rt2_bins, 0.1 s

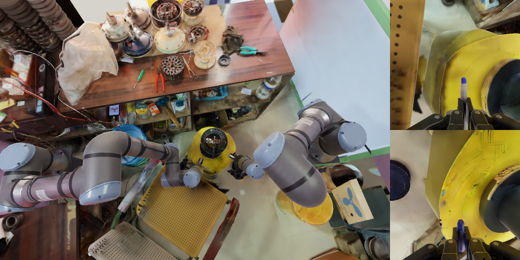R 30 -286 -241, 43 13 -90, 39 87 31, 12. L -19 -60 -241, 33 -16 -93, 83 -41 36, 7. Camera -178 -29 962, 31 -1 -95, -6 -100 0

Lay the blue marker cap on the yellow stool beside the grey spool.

0 130 128 125 128 128 128 254 129 127 125 128 128 128 254
